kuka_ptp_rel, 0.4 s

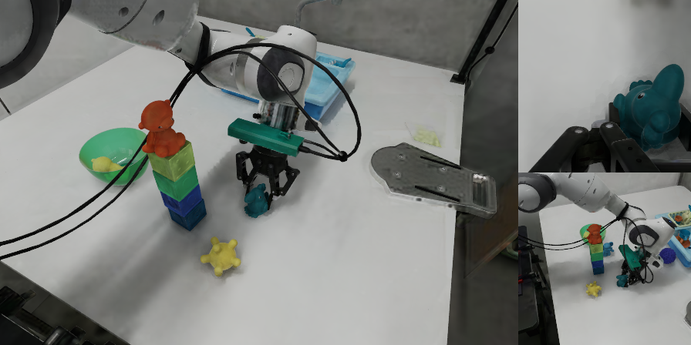R joints -11 73 -8 -58 0 104 -13, 597 -193 24, -47 0 -88, 1 100 -1, 49. Camera 214 -369 556, 63 29 -72, 43 -90 1

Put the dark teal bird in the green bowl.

PTP_REL {A1 2.98, A2 -13.12, A3 0.12, A4 -15.93, A5 1.45, A6 10.32, A7 5.51}
GRIP(9.1)
